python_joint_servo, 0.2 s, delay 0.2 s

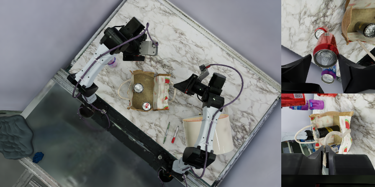R joints 20 116 106 -51 -55 17, 363 -21 208, -3 86 -50, 28 -48 -83, 8. L joints -7 105 127 -93 15 48, 348 245 285, 29 -29 -91, -83 -55 -9, 65. Camera 155 47 1204, 6 5 -100, 62 -78 0
right.servo_j([0.341, 2.030, 1.843, -0.895, -0.963, 0.294])
right.gripper.move(0.008)
left.servo_j([-0.122, 1.828, 2.219, -1.619, 0.260, 0.832])
left.gripper.move(0.065)

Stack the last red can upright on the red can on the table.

right.servo_j([0.341, 2.036, 1.856, -0.898, -0.961, 0.295])
right.gripper.move(0.000)
left.servo_j([-0.060, 1.913, 2.271, -1.560, 0.226, 0.711])
left.gripper.move(0.050)
